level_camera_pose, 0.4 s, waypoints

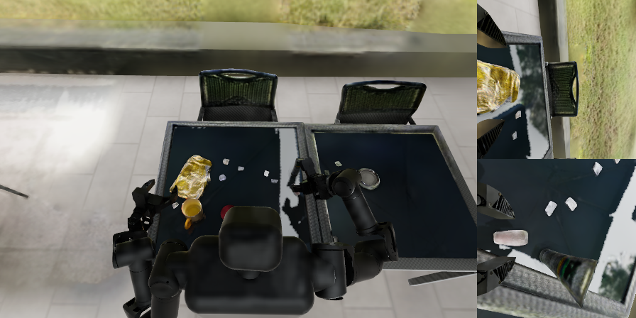R 289 1149 548, -21 87 44, 90 0 43, 56. L -300 994 489, 27 30 91, 96 -2 -28, 94. Camera 1223, 0 86 52, 100 0 0
R572787387479587544590500543056 L425748372527530591596498472094

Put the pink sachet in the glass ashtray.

R571791388481590540590500543054
